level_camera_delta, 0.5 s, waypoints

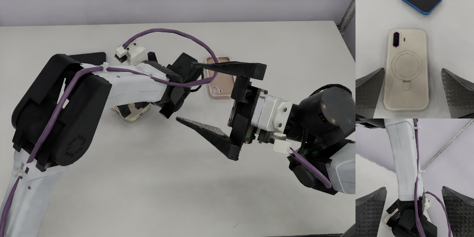R 30 405 336, -96 -28 7, 25 -68 68, 88. L -116 652 555, -67 37 65, 69 -3 73, 88. Camera 707, 1 81 58, 100 -2 0

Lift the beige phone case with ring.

R501500500500500500501 L492535495495498503501
